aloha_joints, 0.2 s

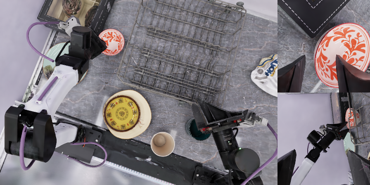R joints 40 45 31 6 7 89, 241 -77 267, 82 55 -15, -10 -11 -99, 79. L joints 6 86 46 -9 -7 -44, 371 337 70, 64 19 -75, 65 -65 39, 45. Camera 149 86 878, 11 4 -99, 32 -95 0
[0.097, 1.504, 0.805, -0.149, -0.130, -0.772, 0.53, 0.702, 0.794, 0.543, 0.101, 0.121, 1.548, 0.93]

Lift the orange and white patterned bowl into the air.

[0.085, 1.534, 0.783, -0.123, -0.147, -0.774, 0.46, 0.718, 0.805, 0.575, 0.179, 0.122, 1.620, 0.92]
